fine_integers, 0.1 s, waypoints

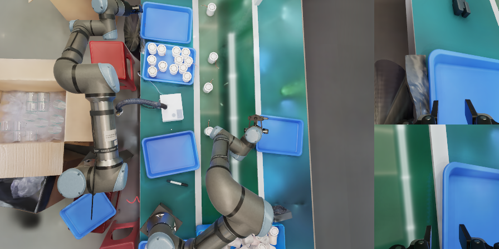R 776 -375 92, 41 -31 -86, 48 -73 49, 37. L 884 662 99, 66 -12 -74, 44 -74 52, 35. Camera 377 51 1242, 12 -5 -99, 62 -78 12
77619,-37527,9151,25375,8269,4206,3718,88432,66177,9921,24776,8882,8820,3468

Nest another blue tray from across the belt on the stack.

78831,-39091,9371,25003,7762,4476,3712,88433,66176,9923,24721,8964,8759,3480
